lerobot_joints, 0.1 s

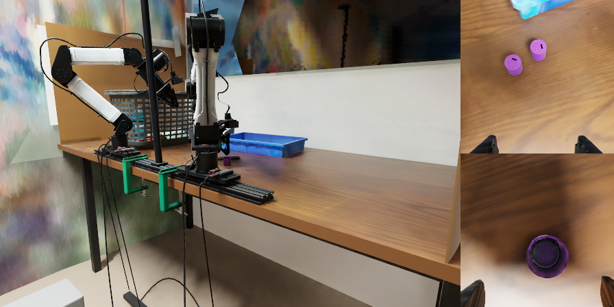R joints 51 76 34 -39 26 68, 191 -130 58, 43 -16 -89, -33 -95 1, 61. L joints -22 44 47 -53 0 -1, 211 167 219, 60 -24 -76, -37 -93 0, 40. Camera -519 -792 242, 74 64 -20, 66 -75 0
{"right_j1.pos": 50.8, "right_j2.pos": 75.8, "right_j3.pos": 34.0, "right_j4.pos": -38.9, "right_j5.pos": 25.6, "right_j6.pos": 68.4, "right_grip.pos": 63, "left_j1.pos": -21.9, "left_j2.pos": 43.8, "left_j3.pos": 47.3, "left_j4.pos": -52.9, "left_j5.pos": 0.1, "left_j6.pos": -0.6, "left_grip.pos": 41}

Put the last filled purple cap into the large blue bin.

{"right_j1.pos": 48.2, "right_j2.pos": 76.6, "right_j3.pos": 32.6, "right_j4.pos": -35.4, "right_j5.pos": 25.2, "right_j6.pos": 65.7, "right_grip.pos": 63, "left_j1.pos": -21.9, "left_j2.pos": 43.8, "left_j3.pos": 47.3, "left_j4.pos": -52.9, "left_j5.pos": 0.1, "left_j6.pos": -0.6, "left_grip.pos": 41}
